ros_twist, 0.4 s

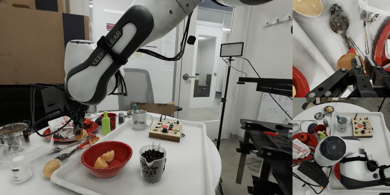R 804 118 94, 34 -15 -93, 82 -43 37, 8. Camera 350 484 336, 39 -90 -19, -91 -41 2

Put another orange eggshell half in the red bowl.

twist: {linear: {x: -0.168, y: 0.028, z: 0.012}, angular: {x: -0.20, y: 0.44, z: 1.17}}
gripper: {position: 0.000}
